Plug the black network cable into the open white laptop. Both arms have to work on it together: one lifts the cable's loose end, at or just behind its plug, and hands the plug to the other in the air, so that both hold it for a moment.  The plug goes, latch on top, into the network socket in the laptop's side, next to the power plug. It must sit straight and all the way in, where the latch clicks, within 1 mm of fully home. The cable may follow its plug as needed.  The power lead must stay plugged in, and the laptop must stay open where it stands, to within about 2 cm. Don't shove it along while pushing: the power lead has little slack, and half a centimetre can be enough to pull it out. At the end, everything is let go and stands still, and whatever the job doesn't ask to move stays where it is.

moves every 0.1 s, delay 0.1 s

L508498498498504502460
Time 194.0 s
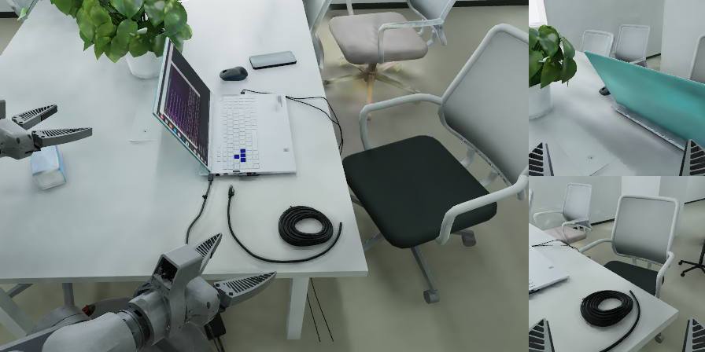C547 R491669356558540571578499437118e375612246 L388659443556533576580502440119e288611312

L516497497497508504460
L527493495496513506460
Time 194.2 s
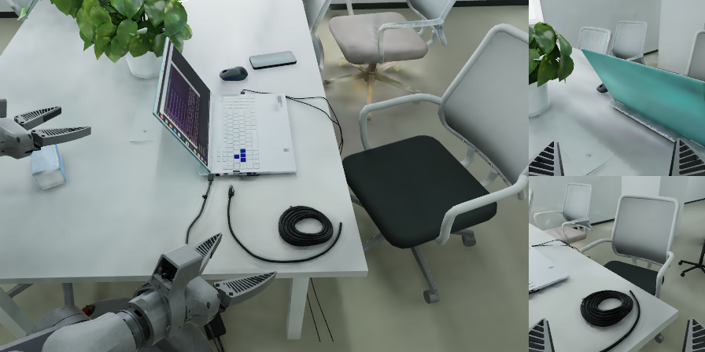C547 R491669356558540571578499437118e375612246 L389659442558535574578503437087e288613314

L533492493495516508460
L536491492496518509466
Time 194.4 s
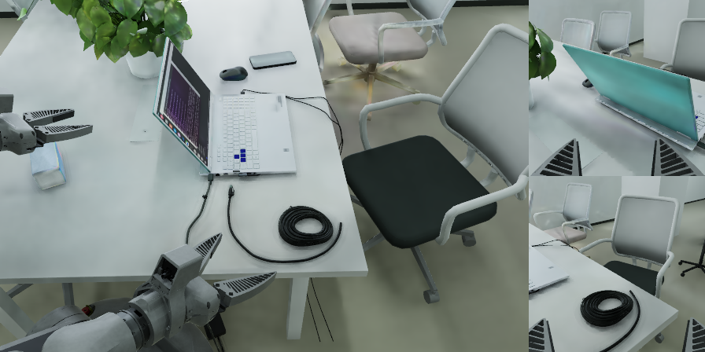C547 R491669356558540571578499437118e375612246 L394659441562541566572504430055e286619321

L537490493497518509491e480537604
L537492493498518510500
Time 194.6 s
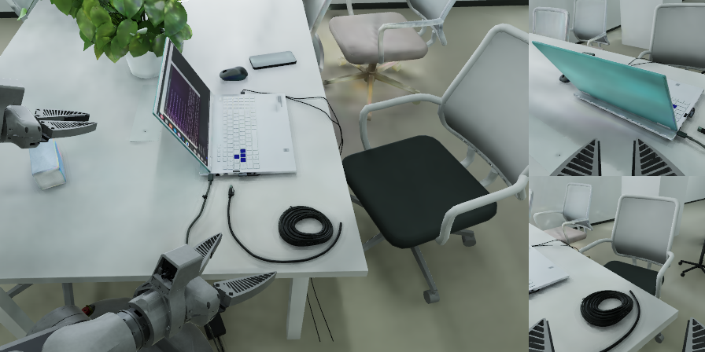C547 R491669356558540571578499437118e375612246 L400658440567547557563505423030e284628335

L537494493499520513500e510530628
L536492498502520513500e508498638
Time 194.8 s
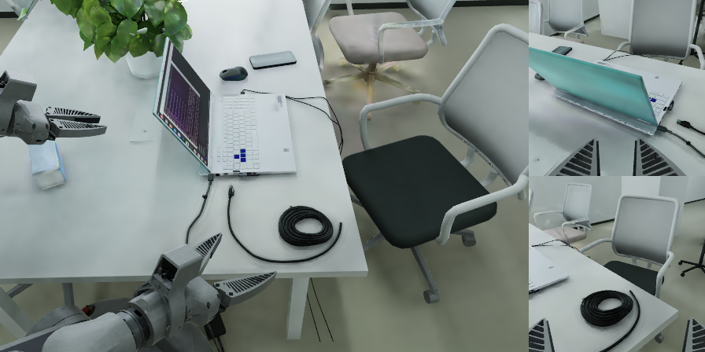C547 R491669356558540571578499437118e375612246 L407658437570553548554504416032e283633353

L534494499502521514500e505461639
L534496500503522517500e510436639
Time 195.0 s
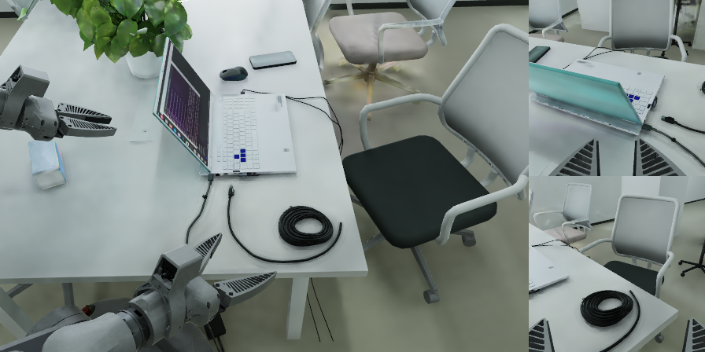C547 R491669356558540571578499437118e375612246 L413658435572556540545506411032e284634372

L534496501503523518500e518413632
L532496506505522518500e525394615
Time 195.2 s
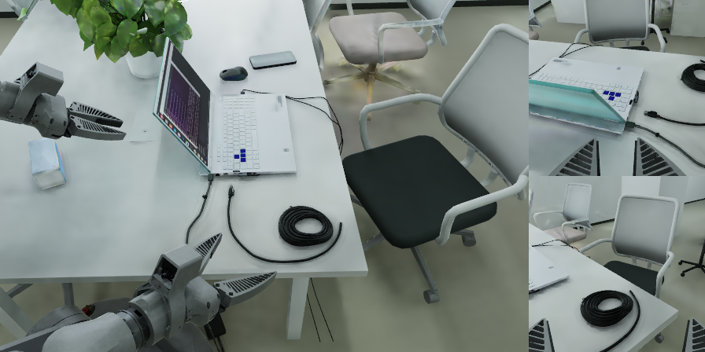C547 R491669356558540571578499437118e375612246 L419659432573562529532507406032e285626392

L530496512506519516500e533387589
L528497512506518514500e542405567
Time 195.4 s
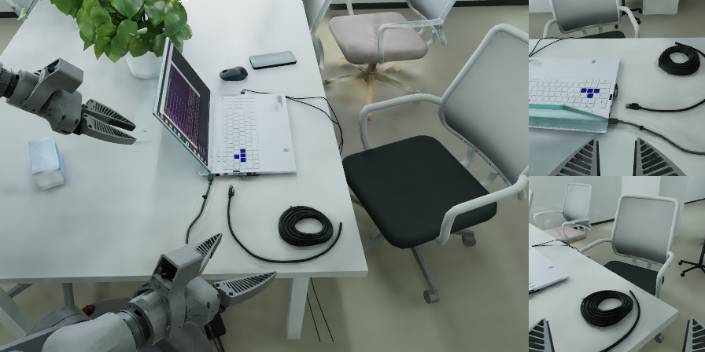C547 R491669356558540571578499437118e375612246 L426661429569570518516510402032e290609411

L528491516507516511500
L533488513507517510500e561492550
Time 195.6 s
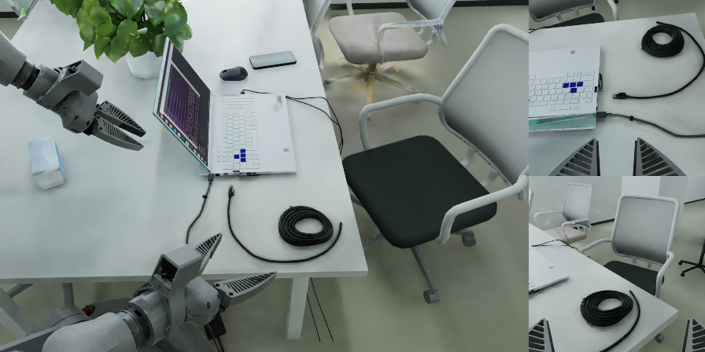C547 R491669356558540571578499437118e375612246 L429663429563576512504512401032e297595423

L538489509507520511500e569490550
L542490505507523511500e573475547
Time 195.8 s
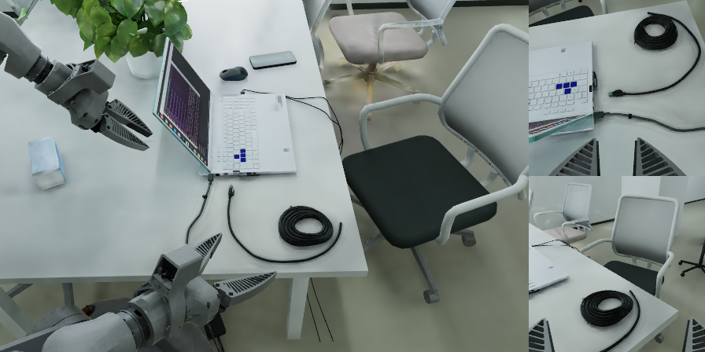C547 R491669356558540571578499437118e375612246 L433665430559580507495513401032e305593430

L542490505507523511500e573462540
L540491506508523511500e570459531
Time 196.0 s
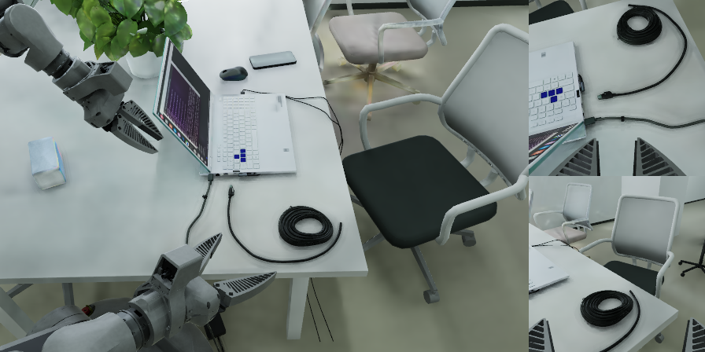C547 R491669356558540571578499437118e375612246 L438667429554584501481513403032e316591437

L538491507508522510500e566457522
L535492504507520508500
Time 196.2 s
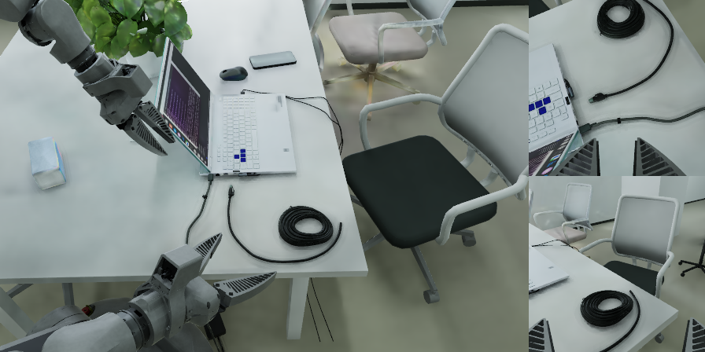C547 R491669356558540571578499437118e375612246 L444669429545589496465514407032e329585443

L534495502506518506500
L531501500505518507500
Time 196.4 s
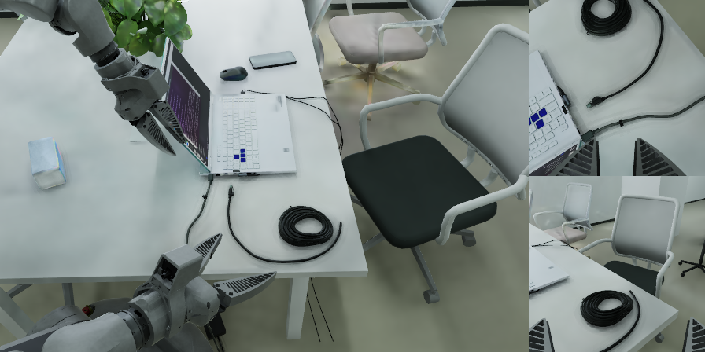C547 R491669356558540571578499437118e375612246 L449670430539592494452514413032e340578445

L530503499505518507500e551467496
L529505500506518506500
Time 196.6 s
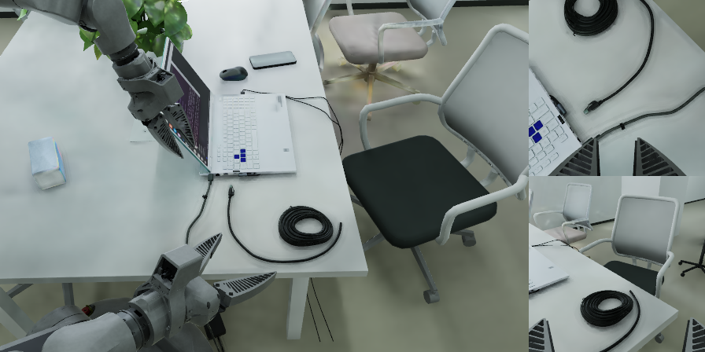C547 R491669356558540571578499437118e375612246 L454672429532595492441513420032e350572446

L528506501506518506500
L525511499506519507500
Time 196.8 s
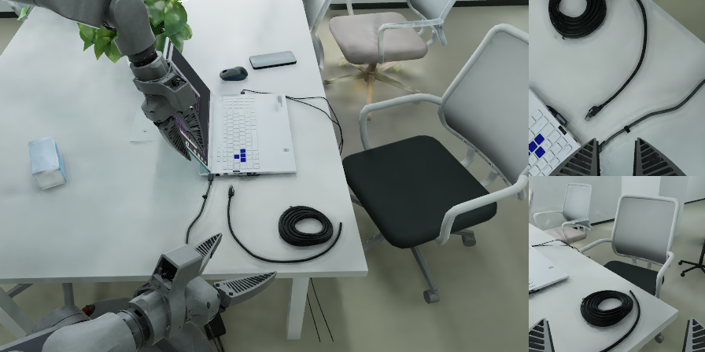C547 R491669356558540571578499437118e375612246 L459675430526596492432512428032e359568444

L523513499506519507500
L522515499506519506500
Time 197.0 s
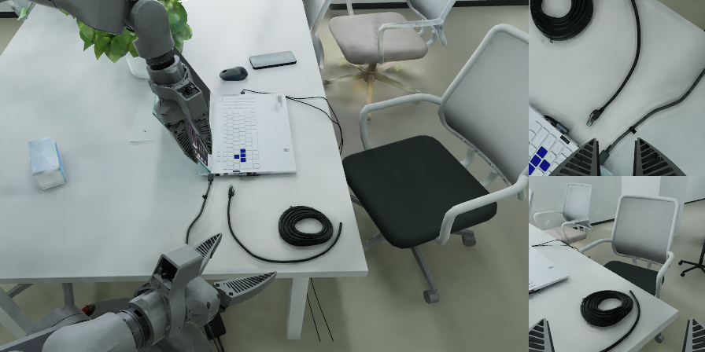C547 R491669356558540571578499437118e375612246 L463678430519598493422511438032e369565441

L520518500506519506500
L518520500506519506500
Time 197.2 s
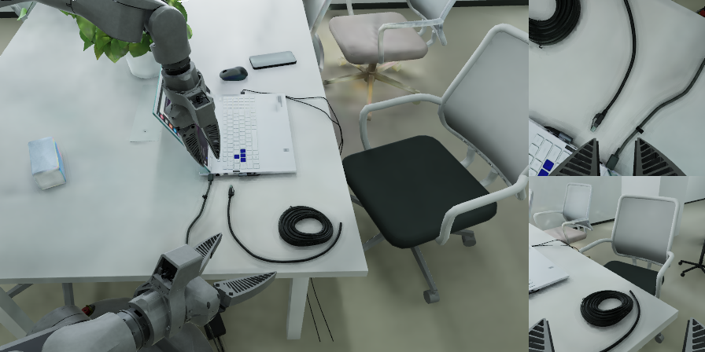C547 R491669356558540571578499437118e375612246 L466681431514599495415510449032e377565438

L517521500506519506500
L515524500506519506500
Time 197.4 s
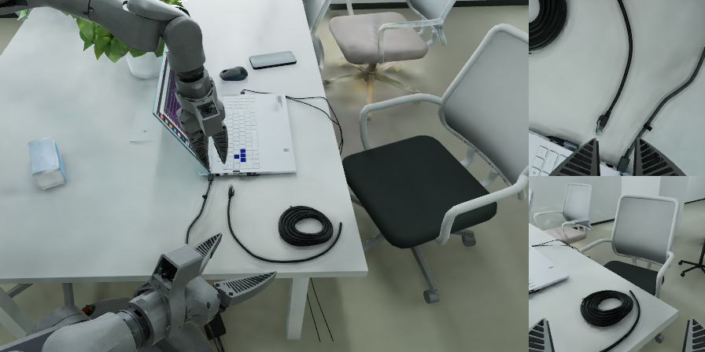C547 R491669356558540571578499437118e375612246 L470685432510600498408508460032e384566435

L513526500506519506500e535507474
L508517498503512503500e523501481
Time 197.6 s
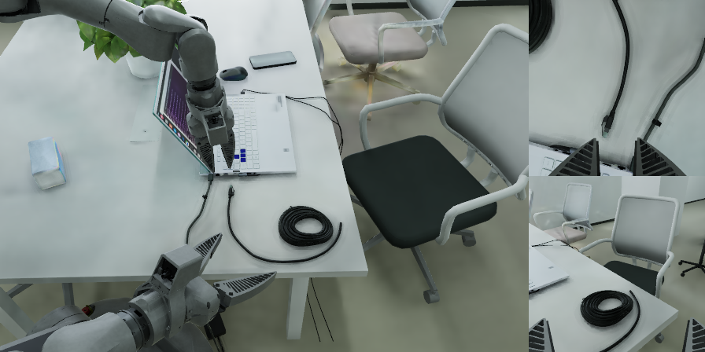C547 R491669356558540571578499437118e375612246 L472691433505600501404505473032e391568430

L510510498503510501500
L509511502503510502500
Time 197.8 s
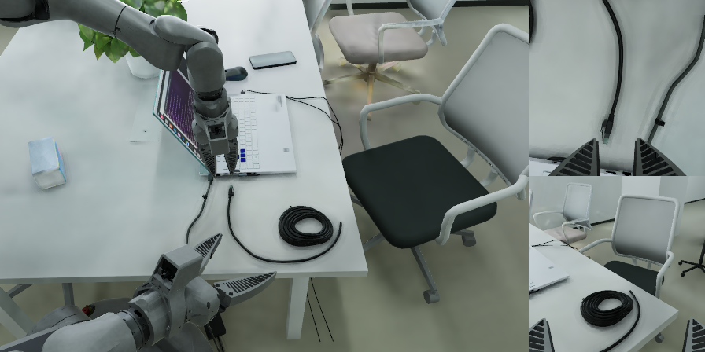C547 R491669356558540571578499437118e375612246 L473694433503600503402504481032e395569427

L507514501503511503500
L503514500503508502500
